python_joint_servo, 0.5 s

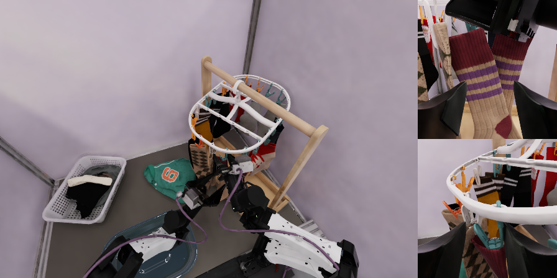R joints 34 45 38 33 38 -11, 301 -240 386, 94 -12 33, -9 -99 -10, 44. L joints -61 119 68 85 7 -4, 259 -205 292, 30 -79 54, -93 -36 -1, 61. Camera -59 -41 916, 63 -26 -73, -38 -92 0
right.servo_j([0.601, 0.783, 0.656, 0.583, 0.662, -0.189])
right.gripper.move(0.044)
left.servo_j([-1.070, 2.083, 1.183, 1.483, 0.128, -0.062])
left.gripper.move(0.061)

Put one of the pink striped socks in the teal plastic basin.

right.servo_j([0.601, 0.783, 0.656, 0.580, 0.662, -0.189])
right.gripper.move(0.045)
left.servo_j([-1.087, 2.268, 1.443, 1.372, 0.072, -0.038])
left.gripper.move(0.060)
